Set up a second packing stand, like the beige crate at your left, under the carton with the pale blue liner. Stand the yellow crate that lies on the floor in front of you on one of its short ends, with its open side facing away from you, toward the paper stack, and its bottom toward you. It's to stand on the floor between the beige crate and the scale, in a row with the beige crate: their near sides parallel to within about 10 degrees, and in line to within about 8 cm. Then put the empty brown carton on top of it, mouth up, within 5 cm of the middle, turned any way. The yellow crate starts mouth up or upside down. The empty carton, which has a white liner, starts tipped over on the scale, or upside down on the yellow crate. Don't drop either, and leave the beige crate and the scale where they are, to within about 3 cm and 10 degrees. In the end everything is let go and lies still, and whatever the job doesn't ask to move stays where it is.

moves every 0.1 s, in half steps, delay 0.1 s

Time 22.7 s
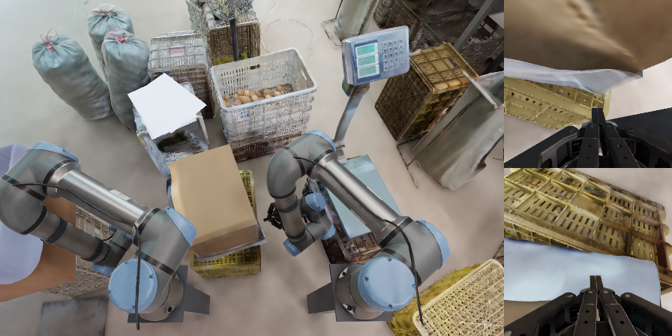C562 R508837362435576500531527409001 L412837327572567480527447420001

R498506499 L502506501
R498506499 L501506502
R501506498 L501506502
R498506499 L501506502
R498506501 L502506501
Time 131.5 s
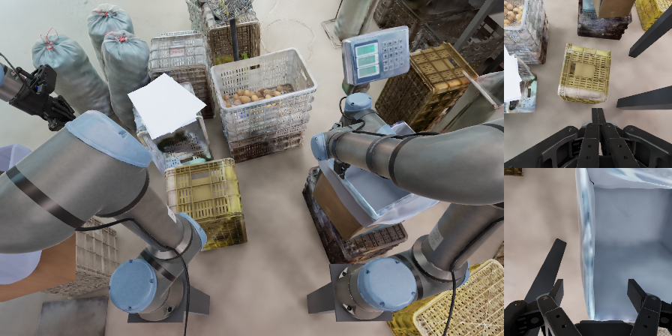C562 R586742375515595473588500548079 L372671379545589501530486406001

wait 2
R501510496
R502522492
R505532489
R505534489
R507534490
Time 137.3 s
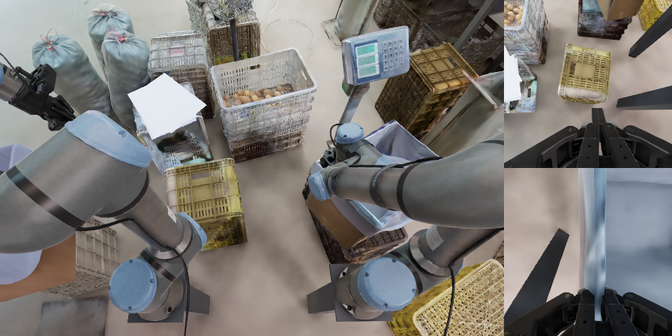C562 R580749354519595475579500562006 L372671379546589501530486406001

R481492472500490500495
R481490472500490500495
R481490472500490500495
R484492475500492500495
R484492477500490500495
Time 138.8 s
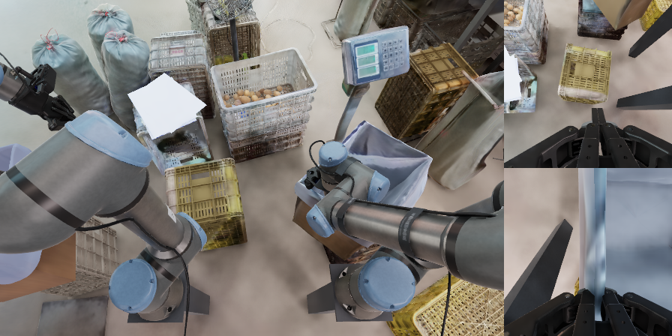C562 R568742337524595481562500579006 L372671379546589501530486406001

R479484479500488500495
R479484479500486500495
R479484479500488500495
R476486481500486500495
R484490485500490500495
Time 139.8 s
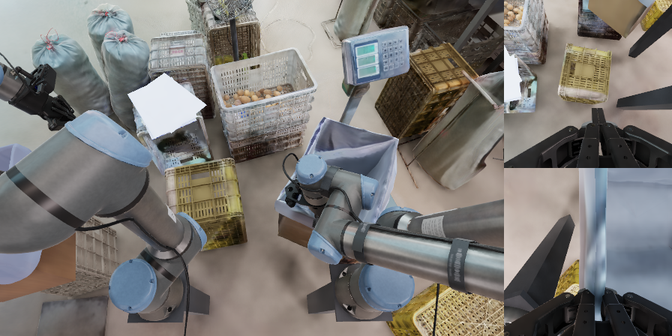C562 R553730327529595490533500594006 L372671379546589501530486406001

R431428501500454500495
R435428515500454500495
R436430519502454501495
R442434529500454500495
R442438533500454500495
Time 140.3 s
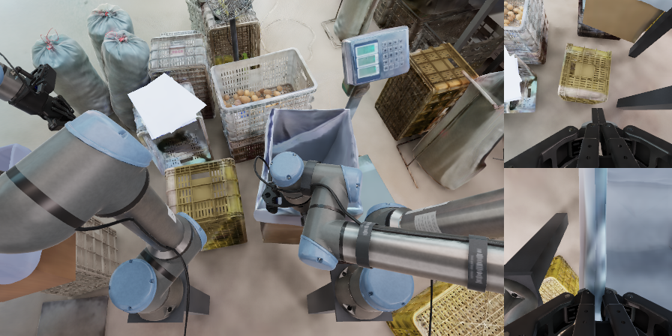C562 R538714329531595501498500600006 L372671379546589501530486406001

R446444543500454500495
R447446545500452500495
R462462539500464500495
R473474530500474500495
R483484524500482500495
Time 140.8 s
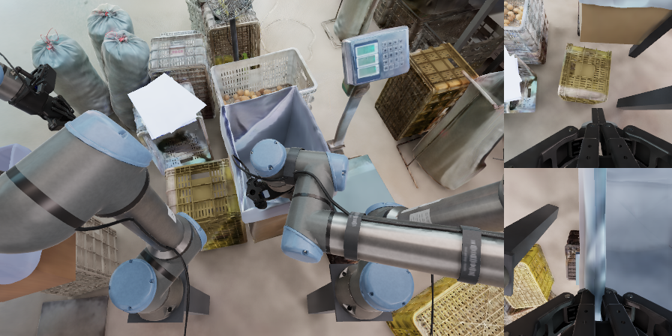C562 R527702337529595510465500594006 L372671379546589501530486406001

R478482525500480500495
R480484525500482500495
R480486525500482500495
R482488526500482500495
R480488527502480501495
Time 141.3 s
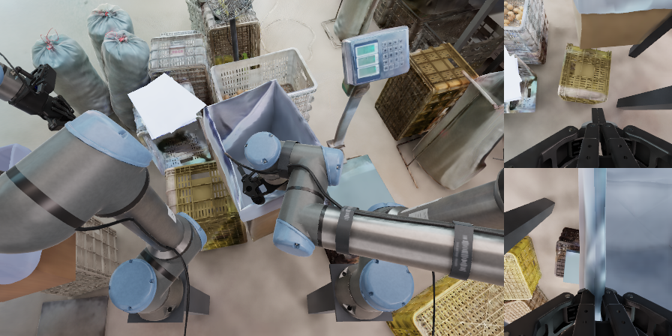C562 R523699343527595514452501588006 L372671379546589501530486406001

R480488527502480501495
R482488526501482502495
R482490526500482500495
R481492528500482500495
R479492529500480500495
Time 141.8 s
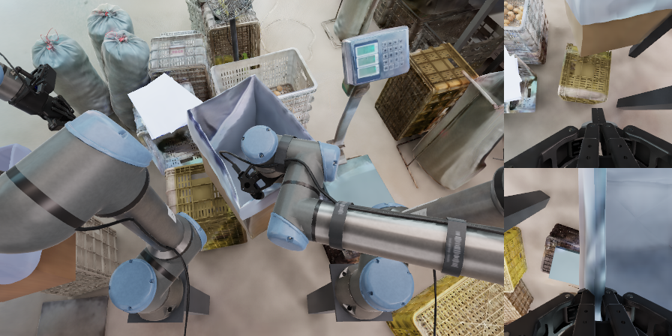C562 R519697348525595518440500580006 L372671379546589501530486406001

R481492530499480502495
R482492526500482500495
R481494528500482500495
R481496528500482500495
R481498530499482502495
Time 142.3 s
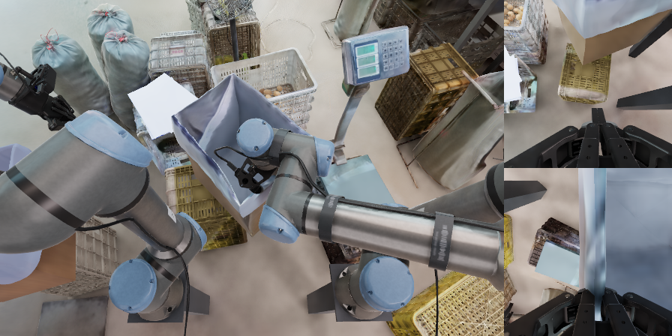C562 R515696354522595521429501570006 L372671379546589501530486406001

R481498530502482501495
R481496528502482501495
R481498530502482501495
R480500527500482500495
R479502529500482500495
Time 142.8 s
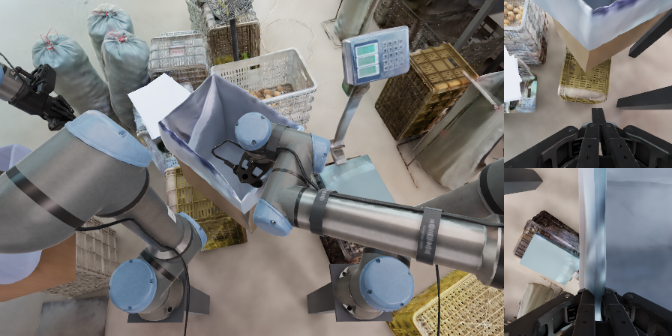C562 R511696361519595525420500560006 L372671379546589501530486406001

R479502529500482500495
R481500530499482502495
R486500521499488502495
R486500519500488500495
R484504520500486500495
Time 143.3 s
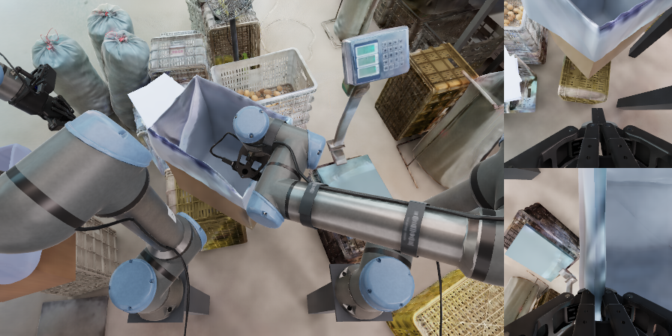C562 R508696366515595526413500549006 L372671379546589501530486406001

R480506527502482501495
R479506529501482502495
R479504529500484500495
R486504521500488500495
R484504518500488500495
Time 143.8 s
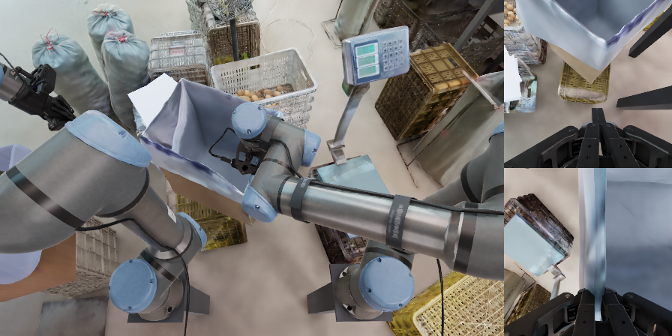C562 R504698372512595528407500538006 L372671379546589501530486406001

R482506520499486502495
R478508527500482500495
R476508526500482500495
R478510525502484501495
R481508522499486502495
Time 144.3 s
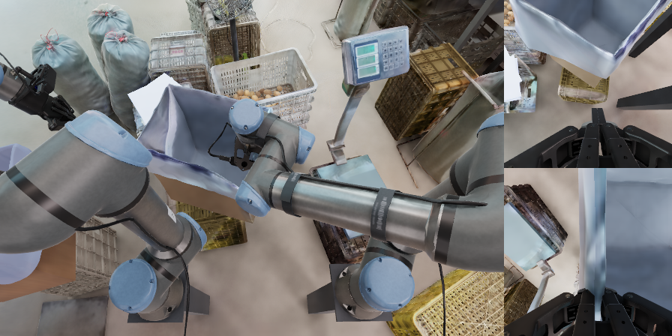C562 R500699376509595529404501528006 L372671379546589501530486406001

R482508520499488502495
R481508522500486500495
R476510524502484501495
R476510524500484500495
R476512524500484500495
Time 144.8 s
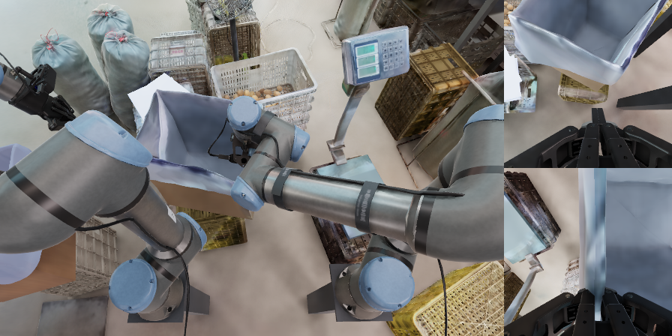C562 R495702381505595530401500516006 L372671379546589501530486406001

R479510523500486500495
R477512521499484502495
R477510521499486502495
R475512520499484502495
R477512521502486501495
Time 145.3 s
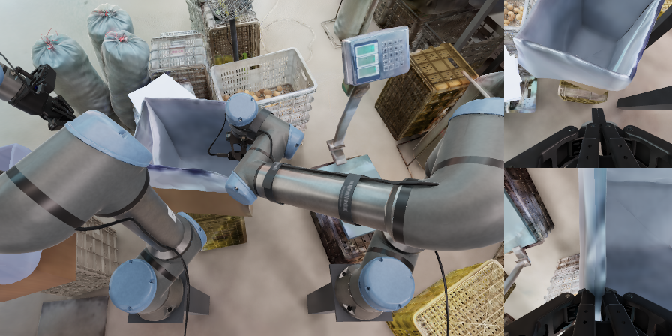C562 R491705386502595530400500504006 L372671379546589501530486406001

R478512519500486500495
R480510517500488500495
R481508515499490502495
R487504509499494502495
R487504509500494500495
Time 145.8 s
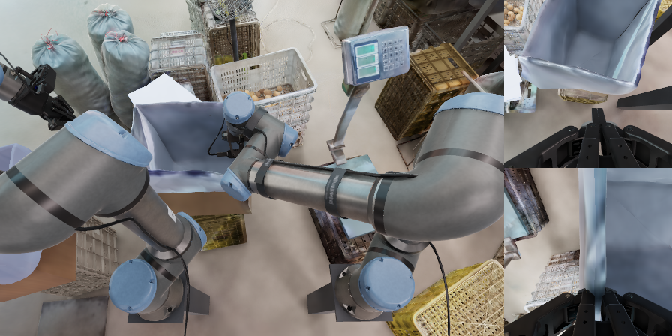C562 R487707389499595530400501495006 L372671379546589501530486406001

R489504509500494500495
R486508511500492500495
R486506511501494502495
R487506509502494501495
R490504507500494500495
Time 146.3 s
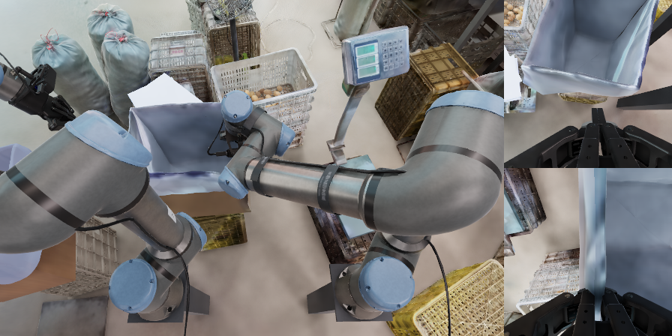C562 R484709392497595530401500490006 L372671379546589501530486406001

R492504506
R490502505499496502495
R493504504499496502495
R493504504
R495506503500496500495
